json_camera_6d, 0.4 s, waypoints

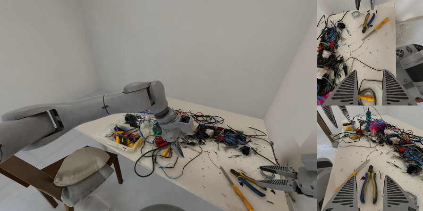R 444 301 549, -56 31 77, 68 -36 64, 79. L 119 202 602, 43 74 52, -39 67 -63, 71. Base. Camera 617, 0 -87 -49
{"right": {"position": [0.444, 0.301, 0.549], "rotation": [-0.470, -0.883, 0.007, 0.681, -0.357, 0.639], "gripper": 0.079}, "left": {"position": [0.119, 0.202, 0.602], "rotation": [0.811, -0.069, -0.581, -0.393, 0.671, -0.629], "gripper": 0.071}, "base": [0.000, 0.000, 0.000]}

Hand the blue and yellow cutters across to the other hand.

{"right": {"position": [0.433, 0.338, 0.575], "rotation": [-0.476, -0.880, 0.002, 0.668, -0.360, 0.651], "gripper": 0.079}, "left": {"position": [0.119, 0.201, 0.602], "rotation": [0.811, -0.070, -0.580, -0.393, 0.669, -0.630], "gripper": 0.070}, "base": [0.000, 0.000, 0.000]}
